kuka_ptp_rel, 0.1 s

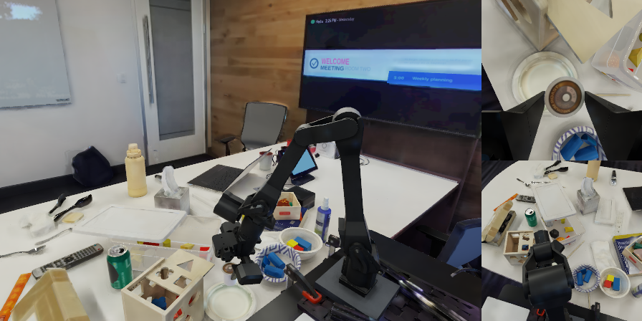R joints 28 103 36 -3 2 -40, 280 142 121, 32 14 -94, 89 -40 24, 48. Camera -177 565 659, 68 -66 -34, -69 -73 3

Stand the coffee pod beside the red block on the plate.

PTP_REL {A1 -0.26, A2 3.41, A3 -0.55, A4 4.11, A5 -0.25, A6 0.02}
GRIP(43.2)
